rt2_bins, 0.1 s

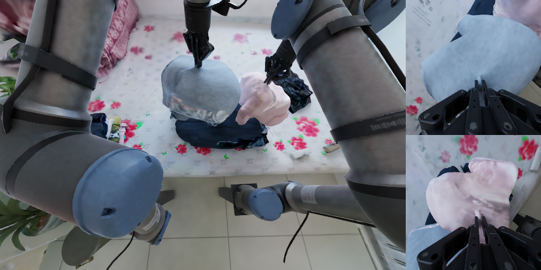R 511 -358 391, 0 1 -100, -90 -44 0, 9. L 533 -38 461, 1 0 -100, -76 -65 0, 9. Camera 91 -26 761, 40 -5 -92, -5 -100 3

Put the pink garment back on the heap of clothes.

0 128 128 128 128 128 128 255 127 128 128 128 128 136 254
